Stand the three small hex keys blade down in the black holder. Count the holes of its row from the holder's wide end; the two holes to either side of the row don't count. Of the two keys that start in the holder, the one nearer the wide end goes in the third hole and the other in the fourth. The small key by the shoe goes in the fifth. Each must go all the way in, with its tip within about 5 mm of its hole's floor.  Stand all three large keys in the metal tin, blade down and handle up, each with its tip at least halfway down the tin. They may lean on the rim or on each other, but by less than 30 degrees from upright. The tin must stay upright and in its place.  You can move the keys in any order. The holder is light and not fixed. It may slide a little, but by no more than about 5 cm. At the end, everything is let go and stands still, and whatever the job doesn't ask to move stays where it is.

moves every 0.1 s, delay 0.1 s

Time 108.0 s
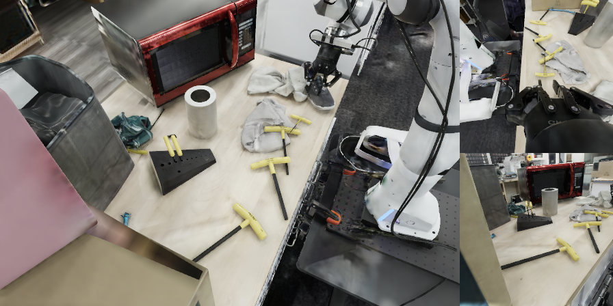C552 R577689461465566434414505551031e610572410

R494499501499504501500
R494500501499504501500
R496501501499503501500
R498501500
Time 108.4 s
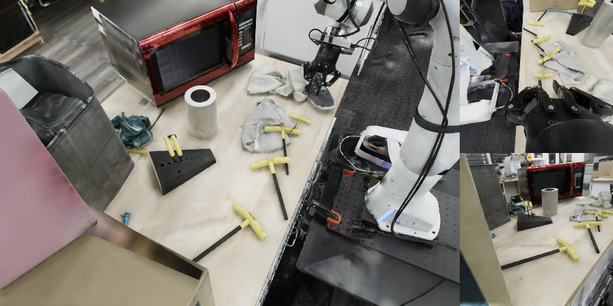C552 R576688461463566434415505553031e610572410

hold
hold
hold
hold
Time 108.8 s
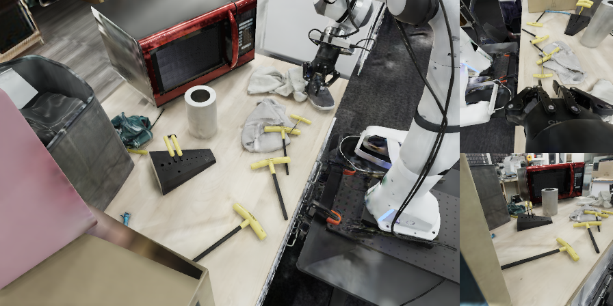C552 R576689461462565435416505554031e610572410

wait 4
R493505487501500501500
R485510475502500502500
R483512470503500502500
R479515464506500503500
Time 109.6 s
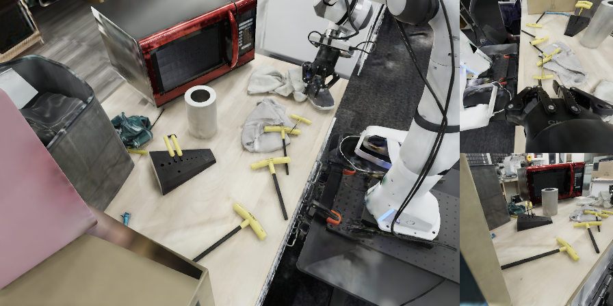C552 R573691457461564434416505554031e610572409

R478515462507500503500
R481513465507500503500
R485515470507500503500
R490516477507500503500
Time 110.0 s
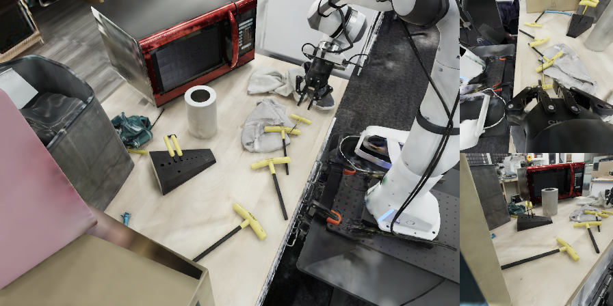C552 R568695448460565435416503555031e609570406

R493517483506500503500
R495515488505499502500
R496514492505499502500
R497513495505499501500
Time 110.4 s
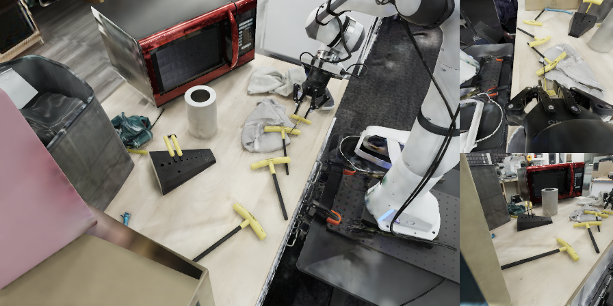C552 R565699443458565436417501556031e609569404

R497514497505499501500
R498514497505498501500
R498515498504498501500
R498516498504498501500
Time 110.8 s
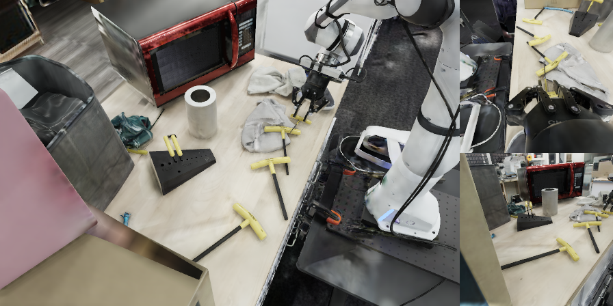C552 R564701441458565437417500556031e609569404

R499515499504498500500
R499513500504498500500
R500510501504498500500
R499508501504498500500
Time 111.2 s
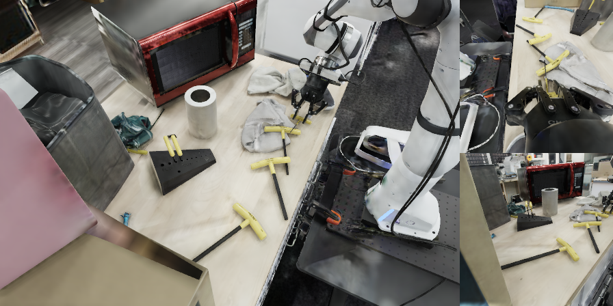C552 R564703441458565437417500556031e608570405

R500507501504498500500
R500507502504498500500
R500506500503499500500
R500504500
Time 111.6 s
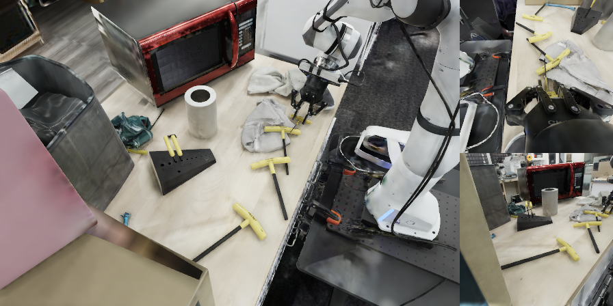C552 R564704441458567438417499555031e608570405

R500503499
R500501500
hold
hold
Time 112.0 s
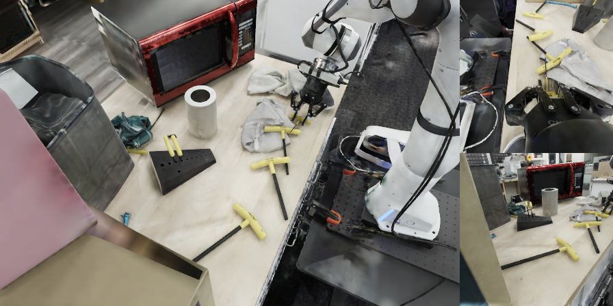C552 R564705441459567439416499555031e607570405

hold
R501499501500500500470
R501499501500500500470
R501499501500500500474
R501499501500500500483
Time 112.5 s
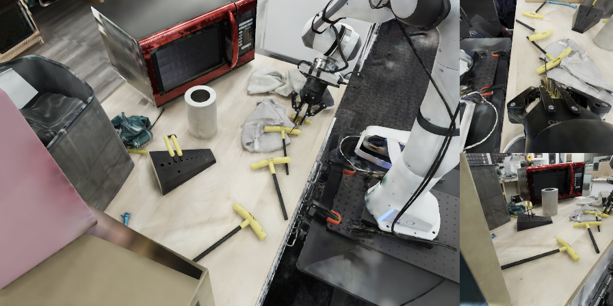C552 R564705441459567439416499555010e607570405

R501499501500500500492
R501499501500500500495
R501499501500500500495
R501499501500500500495
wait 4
R500484500
R500469500
R500470499
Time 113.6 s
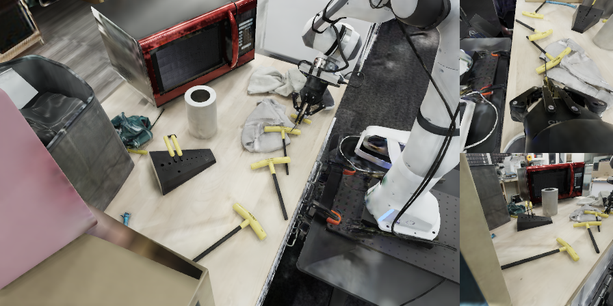C552 R564705442458567439417498555006e608570404

R500474497
R501483495
R502490492497500498495
R503495491497500498495
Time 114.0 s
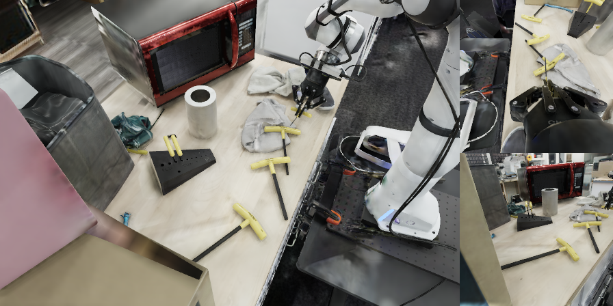C552 R563699443457568440416496555006e611567402

R503496492
R502497495
R501497497
R500498499
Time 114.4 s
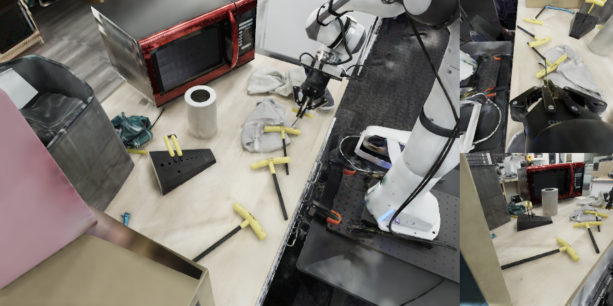C552 R564698441458567439416498555006e611567401

hold
hold
hold
hold
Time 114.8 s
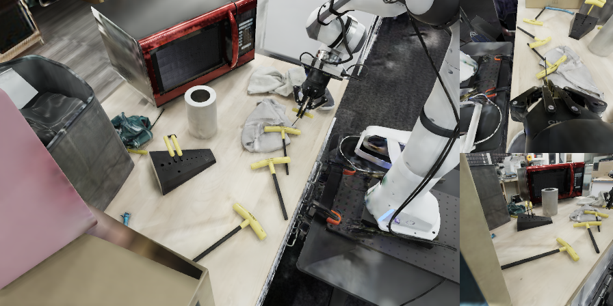C552 R564697441458567439417498555006e613566399

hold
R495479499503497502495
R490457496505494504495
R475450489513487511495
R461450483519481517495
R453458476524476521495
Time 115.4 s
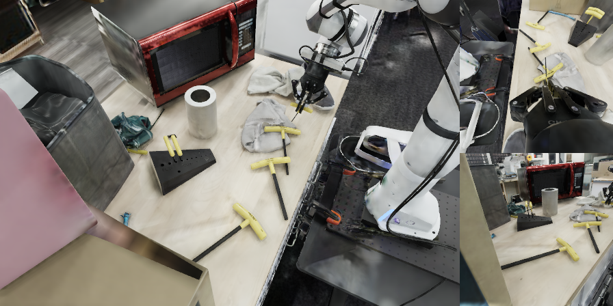C552 R559686439459569440412488546002e617563393

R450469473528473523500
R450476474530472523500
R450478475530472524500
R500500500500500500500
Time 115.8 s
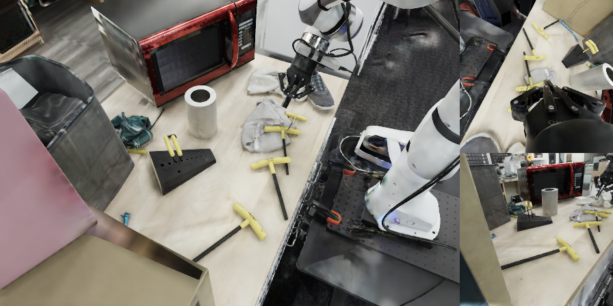C552 R543676431460575447409461513001e624560384

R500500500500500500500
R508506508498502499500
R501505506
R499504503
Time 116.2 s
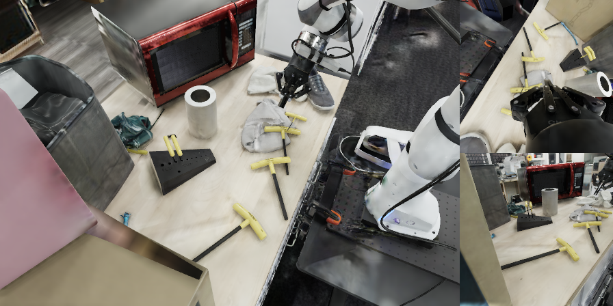C552 R544675430459575447409461515001e626560381

R498504503
R507509514499500498530
R516513525496503495530
R524516536493506492526
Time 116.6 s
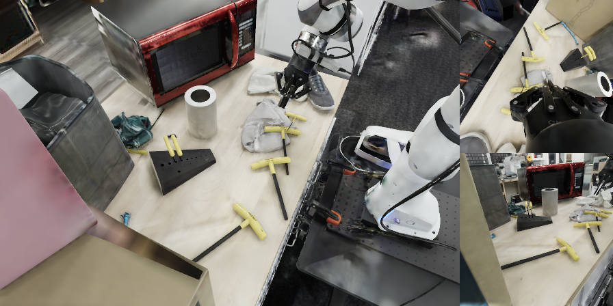C552 R545676431460575447409462516013e625560383

R528518543491508490518
R528518546490508489510
R527519546490508488500
R525519546490508488500
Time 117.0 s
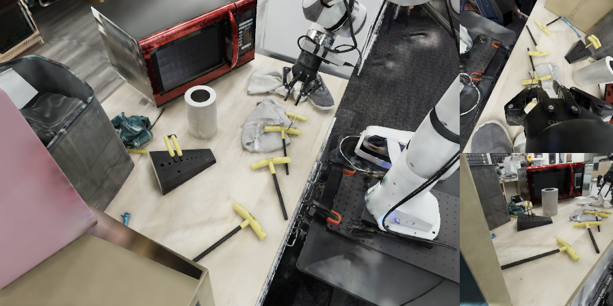C552 R555680442462573444408472526031e620562389

R525519546490508488500
R523518544491508489500
R517515535493506491500
R514513530493505492500
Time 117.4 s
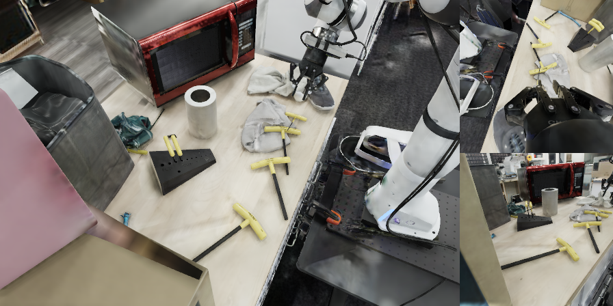C552 R563684452464572441408483535031e614565398

R512511526494504493500
R511509525494504493500
R510508523495504494500
R508508521496503495500
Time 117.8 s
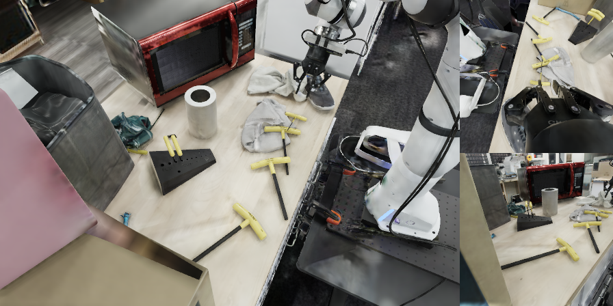C552 R567687457465571439409489540031e611568403

R507507518496502495500
R506506516497502496500
R505506515497502496500
R505505514497502496500
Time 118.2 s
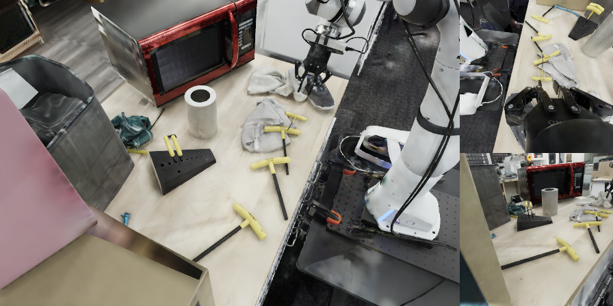C552 R569688461466571438410493542031e609570406

R505505514497502497500
R504504512497502497500
R502504510498501498500
R501503508
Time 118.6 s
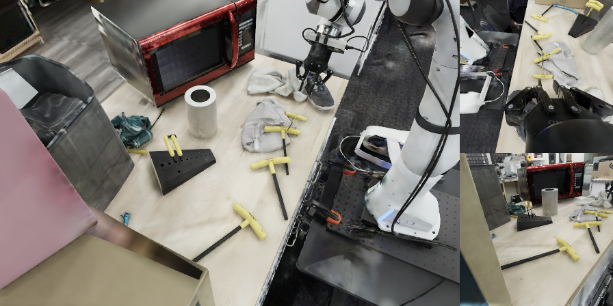C552 R570689462466570438410495543031e609571408

R499503507
R499502506
R499502506
R500502506
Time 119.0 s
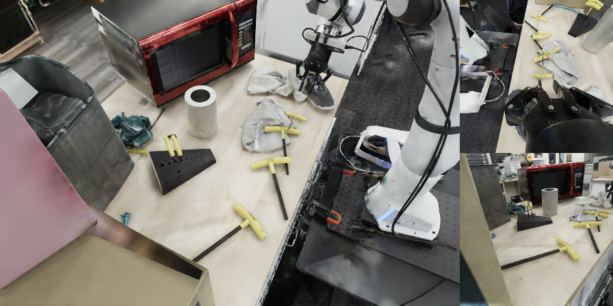C552 R570689463467570437410496544031e608572409

R500502504
R500501502
R499500501
hold
